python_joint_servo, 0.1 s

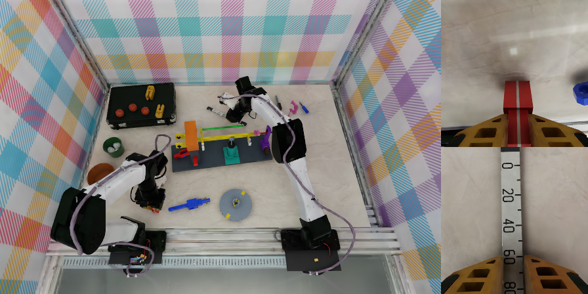R joints 21 152 135 -49 -18 -36, 545 -39 15, 26 43 -86, 87 -49 1, 15. L joints -21 74 38 -68 3 -13, 113 254 42, -25 4 -97, -13 -99 0, 14. Camera -163 1 960, 50 1 -87, -1 -100 -1
right.servo_j([0.369, 2.654, 2.362, -0.849, -0.321, -0.627])
right.gripper.move(0.015)
left.servo_j([-0.359, 1.298, 0.665, -1.179, 0.050, -0.221])
left.gripper.move(0.014)

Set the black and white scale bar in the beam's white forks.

right.servo_j([0.368, 2.660, 2.412, -0.902, -0.324, -0.626])
right.gripper.move(0.000)
left.servo_j([-0.359, 1.292, 0.673, -1.193, 0.050, -0.221])
left.gripper.move(0.000)
